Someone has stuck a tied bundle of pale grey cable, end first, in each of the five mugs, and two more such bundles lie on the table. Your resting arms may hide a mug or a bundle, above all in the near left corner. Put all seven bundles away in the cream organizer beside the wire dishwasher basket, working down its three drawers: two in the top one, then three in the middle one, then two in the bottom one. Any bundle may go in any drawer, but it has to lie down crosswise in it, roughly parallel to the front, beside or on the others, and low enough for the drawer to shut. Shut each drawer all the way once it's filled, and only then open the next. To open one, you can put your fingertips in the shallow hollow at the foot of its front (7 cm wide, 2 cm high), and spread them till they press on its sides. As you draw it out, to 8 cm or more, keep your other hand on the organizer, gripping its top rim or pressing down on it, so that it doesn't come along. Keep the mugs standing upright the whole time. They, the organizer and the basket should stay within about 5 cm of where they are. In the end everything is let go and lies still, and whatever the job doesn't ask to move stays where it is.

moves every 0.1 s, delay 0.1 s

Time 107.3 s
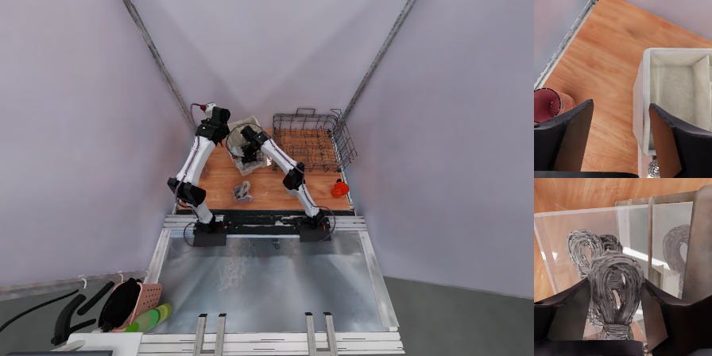C562 R478698386445583508462466586049 L438657402462551577589497546060

L502502501
L501502501
L501502501
L501502501
L502501501
hold
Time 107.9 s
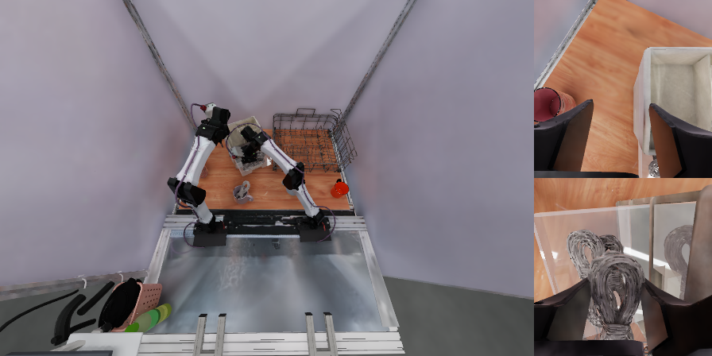C562 R478698386446584508461467586049 L438658402462551577589498546060

hold
R498507501501499501490
R496513501502498501490
R495517501503497502490
R491503504507497506490
R488491507509497508490
R487496506507498507490
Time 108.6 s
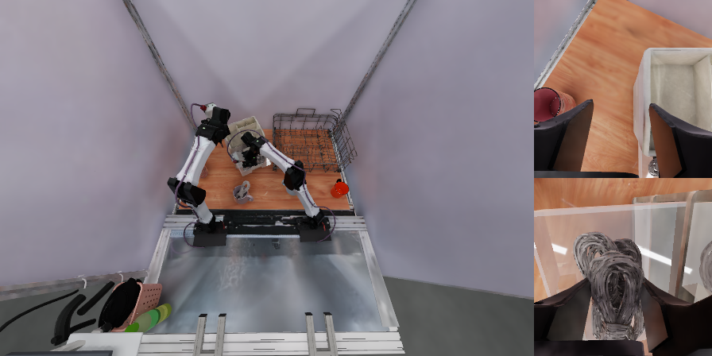C562 R479709385449586505459471586049 L438658402462551577589498546060

R488497505505498505490
R491497503504499504490
R494498500502499502490
R496498498
R497498497501499501515
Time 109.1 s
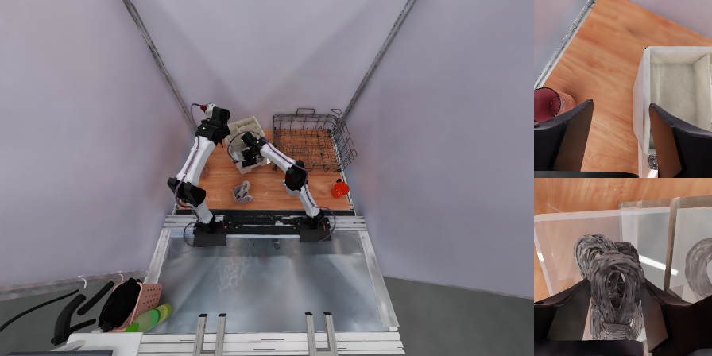C562 R477709387445583509460464584049 L438658402462551577589498546060

R497498497501499501515
R497498497501499501514
R499500495
R500501494
R500501495
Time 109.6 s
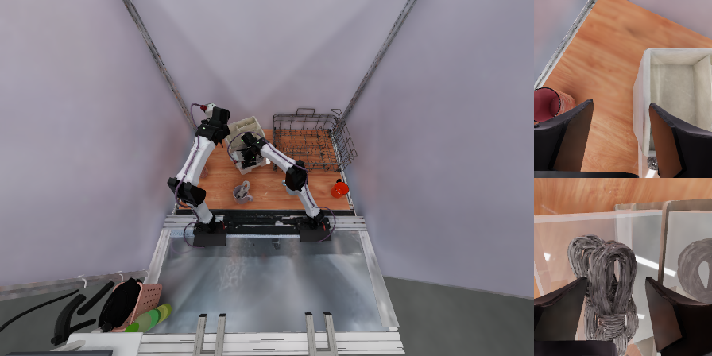C562 R476708388443582510459462583062 L438658402462551577589498546060

R501501495
R503486494
R507472492
R512454489
R515439489
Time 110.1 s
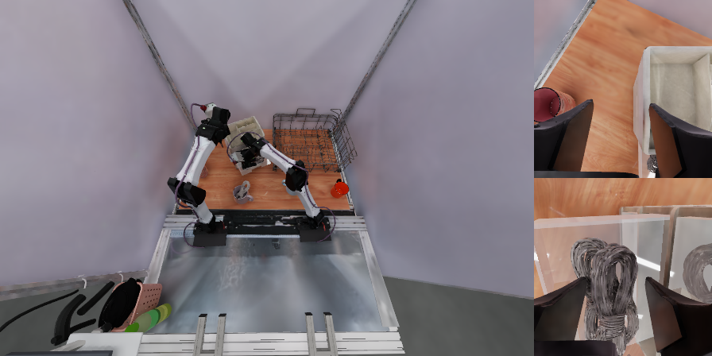C562 R476707385444583508458464583062 L438658402462551577589498546060

R519431490500506503491
R523432488499510505491
R527445483497517508484
R527449482497522512490
R525455482500525517486 L511501507499499500500
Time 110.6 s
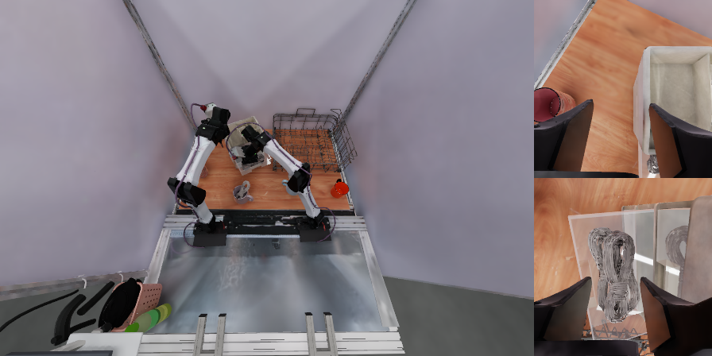C562 R482690378444582508464466587048 L438658402462551577589498546060

R516455490504527522492 L521502514498499499500
R512463497507529525486 L522513517
R510468501508530527491 L518529514496499499500
R510475504509532530484 L505539506496497500500
R510476506510534532490 L497539507498497500500
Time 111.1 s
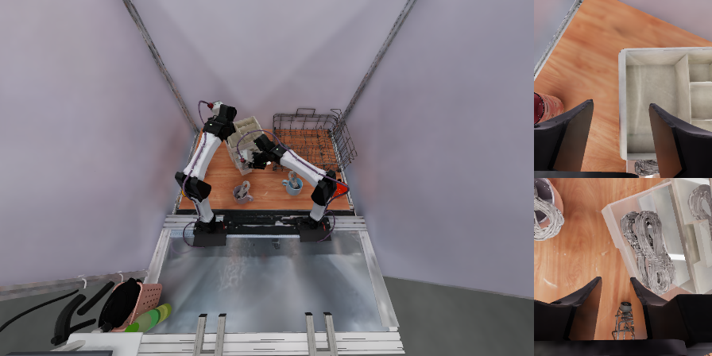C562 R492685364436574522493467594028 L445661408464553577590498544060

R508478511511536535483 L496535509501497499500
R505479516512538537489 L495526510504497498500
R503487522511540538490 L495515510507497498500
R502493525509541538500 L494508509507497497500
R501500530508541538500 L494499506507498497500
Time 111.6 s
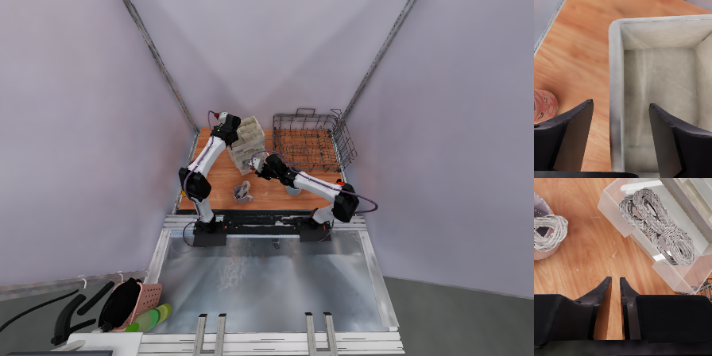C562 R498694356431554548535466588007 L445678410462557573590503544060

R502503532508541539500 L494492503507498497500
R500501535509539539500 L495489501506498498500
R499502536509537538500 L495489499505499498500
R497498536510533536500 L495488498504499498500
R497492535511530535500 L495489497504499498500
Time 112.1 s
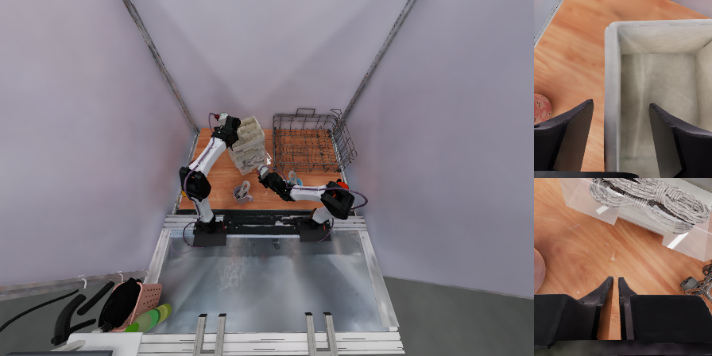C562 R499711358442536573571479567005 L445680412463555574589500545060

R496482533512525532500 L495490496503499499500
R496476531512521529500 L497492497
R499471526511516523500 L499496499
R501470521509512518500
R503473517507509513500 L500504501
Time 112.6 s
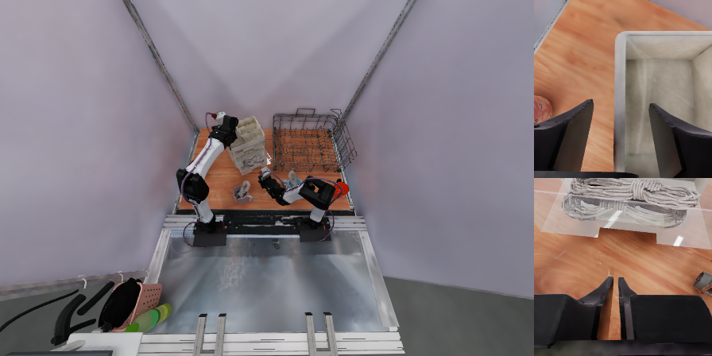C562 R497715364451519585586492551005 L444676411463553576589497545060

R503479514505508510500 L500504501
R504483513504507508500 L500504501
R504485513503507507500 L500504501
R503487511503506506500 L500504500
R501491508502504504500 L500504500
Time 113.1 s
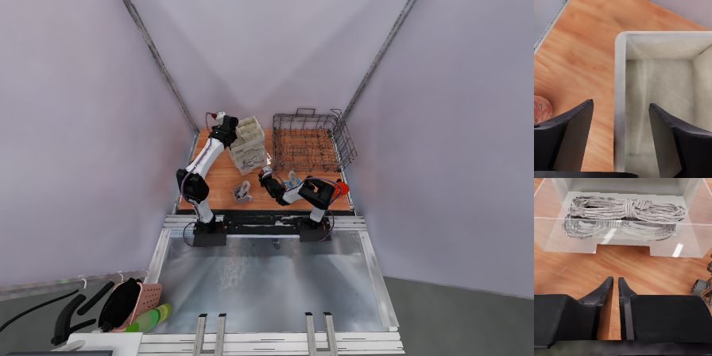C562 R497711366453513588588496547005 L444676411463553576589497545060

R500493507501503503500 L500504500
R499496505 L500504501
R499497504 L500503500
R499499502 L500503500
L500503500
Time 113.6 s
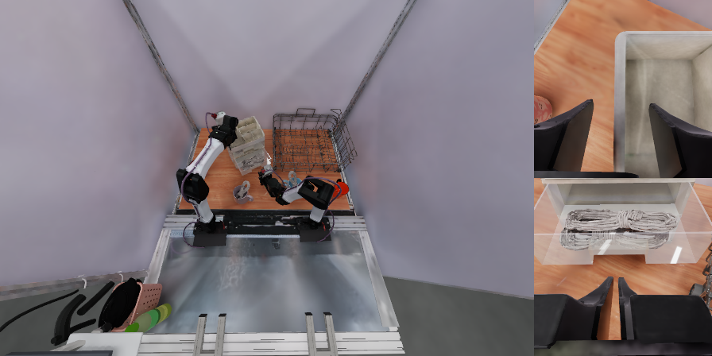C562 R497709367456510589590499544005 L444676411463553576589497545060

L500503500
L500503500
R500502499 L500503500
R500503499 L500503500
R500502499 L500503500
R500502499 L500502500
R500502499
R500502499
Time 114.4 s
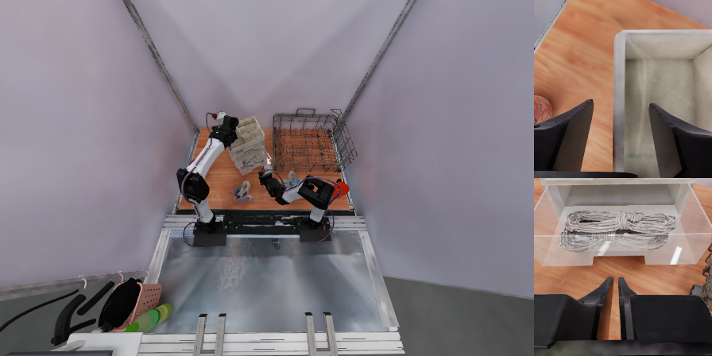C562 R497709368456510589590499544005 L444677411463553576589497545060

hold
hold
hold
hold
hold
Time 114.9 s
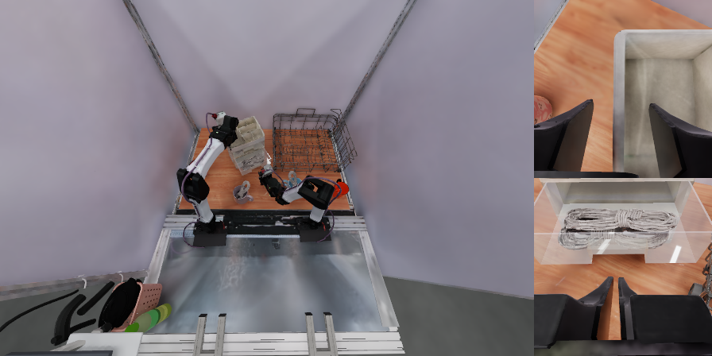C562 R497709368456510589590498544005 L444677411463553576589498545060

R495500509 L499501500500500500462
R491500517 L498503499500500500462
R487500524 L498503499500500500460
R487501525 L498501500500500500476
R487502522 L499495502502500499482
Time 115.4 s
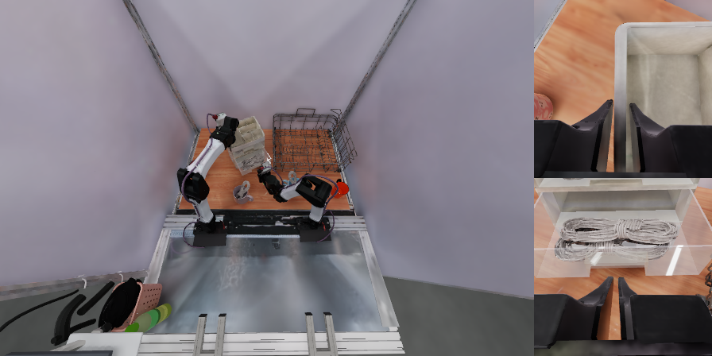C562 R494709373457510590590499543005 L443679411462555575589499546014

R487502520 L499494502502500499493
R485503525 L499494502502500500493
R482503530 L499494502502500500493
R479503535 L499494502
R479503537 L499494502
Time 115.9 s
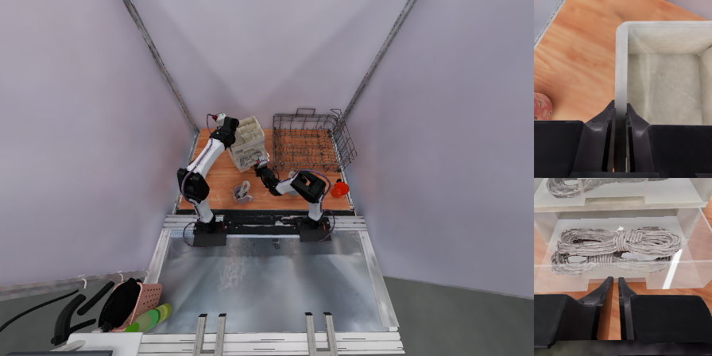C562 R489709383458510590590500543005 L443679411462555575589498546008

R479503536500498498500 L499494502
R479503536500498497500 L499494502
R482503530500498497500 L499494502
R485503524500498497500 L500494502
R489503517500498497500 L500494502
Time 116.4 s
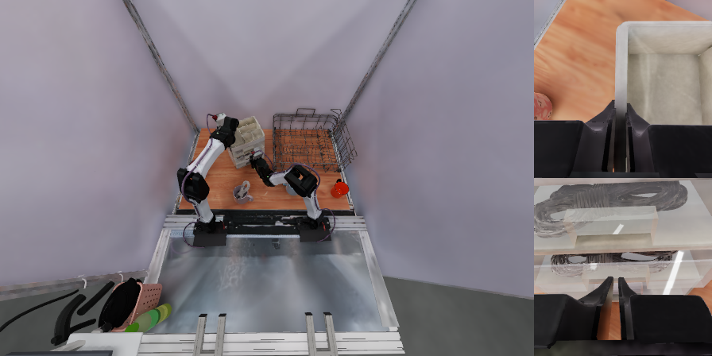C562 R481709398458510590590500543005 L443679411462555575589498546008

R490503514500498497500 L500494501
R493503509501498497500 L500495501
R495503506 L501495500
R498503504 L503495499
R499503504 L502495499
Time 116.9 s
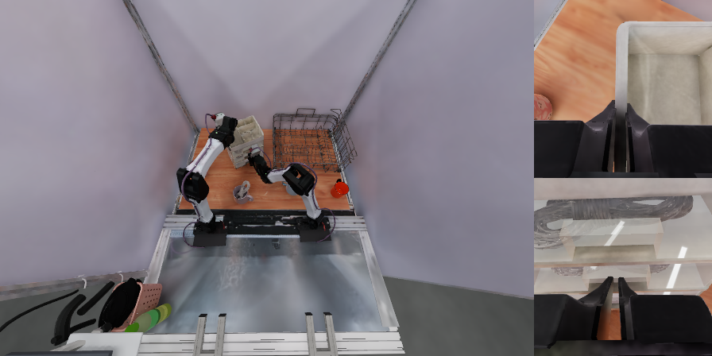C562 R479709401457511590590500544005 L442679411462555575588497547008

R505503493 L502495499
R511503483 L502495499
R516507471500501499500 L502495499
R521506461500504499500 L502495499
R518506470506509504500 L502496499
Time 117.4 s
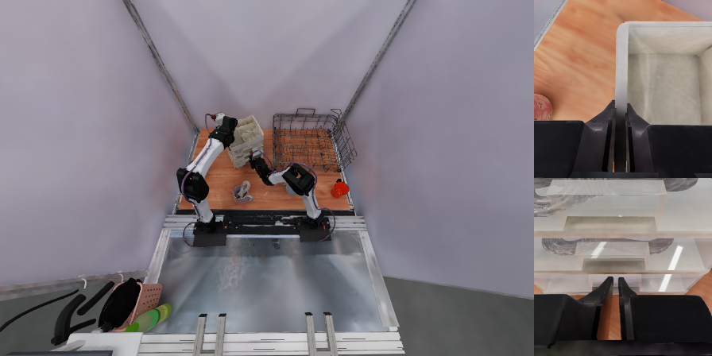C562 R482716397457517589589496544005 L442679411462554575588497547008

R514506481512514510500 L501496499
R505516498511516510500 L501496499
R503536508506518506500 L500497500
R499530512502515503500 L500497500
R492506515502511504500 L500497500
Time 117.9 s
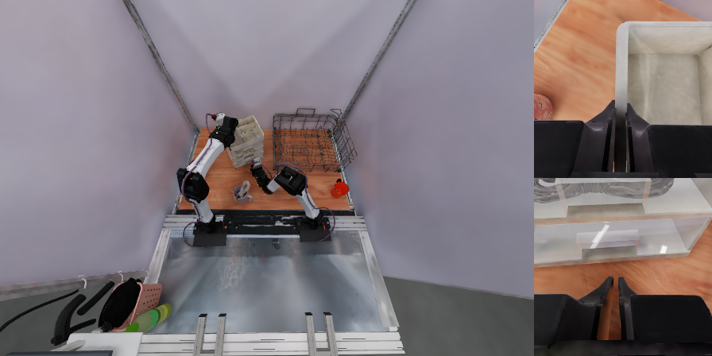C562 R484730393468513594594494533005 L442679411462554575588498547008

R489486514503507506500 L500498500
R492490513501505504500 L500498500
R496499506500504502500 L500498500
R500506500498503500500 L500498500
R504507497498503499500 L500498500
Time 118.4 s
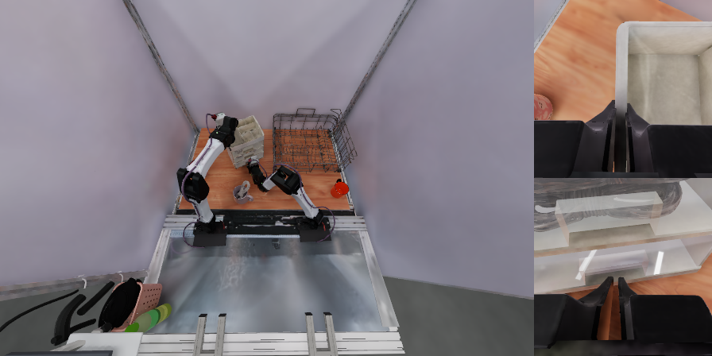C562 R479728399472507596596497528005 L442678411462554575588498547008

R504504497498503500500
R503502497
R503501497
R502501497
R501500497
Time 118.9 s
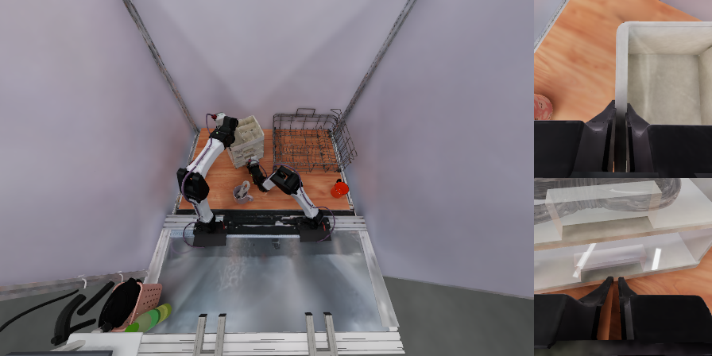C562 R480729399474509596596497527005 L443678411462554575588498547008

R501500498
hold
R500500498
R500500498
R500500498
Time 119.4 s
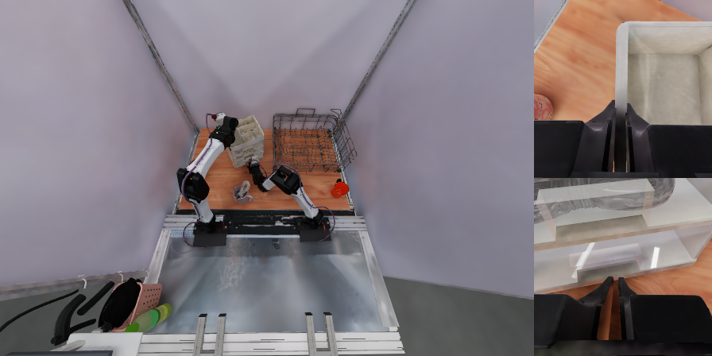C562 R481730399476509597597498525005 L443678411462554575589498546008

R499500498
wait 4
R500498500
R500498500
R500496500
R499495501501499501500
R499494501
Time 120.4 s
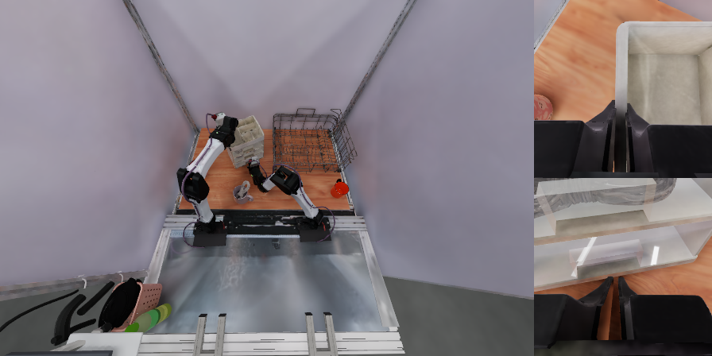C562 R481730399475510596597497525005 L443678411462554575589498546008

R499494501
R499494501
R498494501
R498493501
R498493502
R499493502
R499493502
R499494501
R499494501
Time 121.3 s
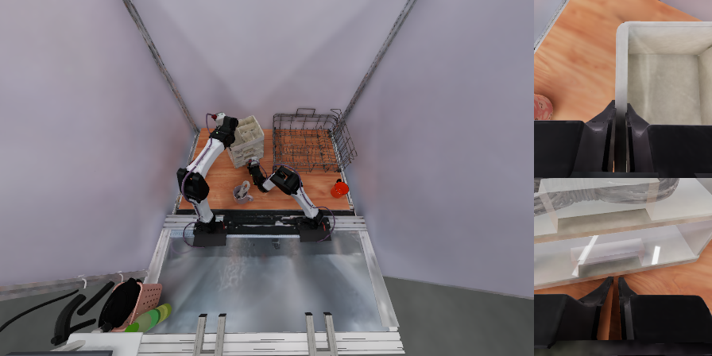C562 R481730399474510596596497526005 L443678411462554575589498546008

R499494501
R499495501
R499496500
R499498500
hold
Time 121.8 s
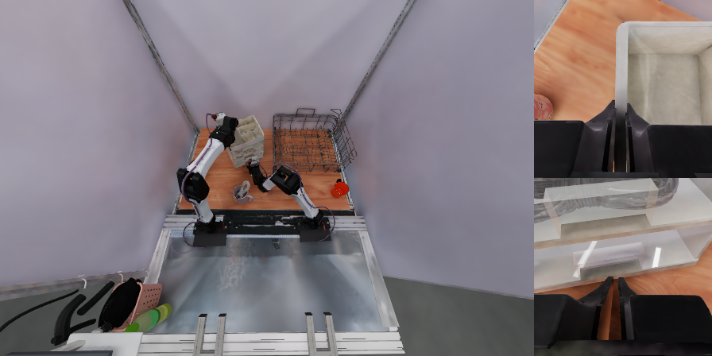C562 R481729399474509596596498526005 L443678411462554575589498546008

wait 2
R498501501500498500500
R495501501500495499500
R493502504500491499500
R492502505500489499500
R494502509500487498500
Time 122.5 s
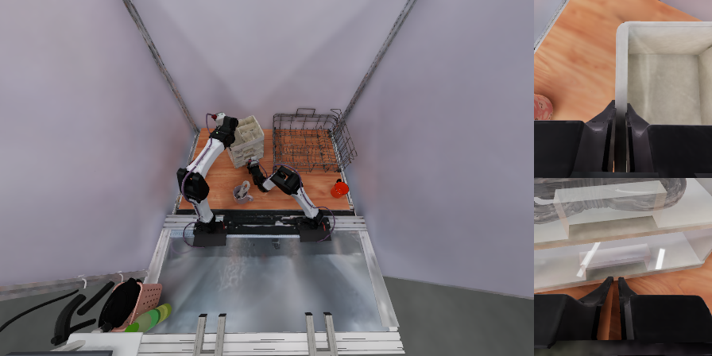C562 R479729398470509595595499531005 L443678411462554575589498546008

R496502511500486498500
R496503509500488498508
R495504507500490498508
R494506504500494498513
R493507504499496498508
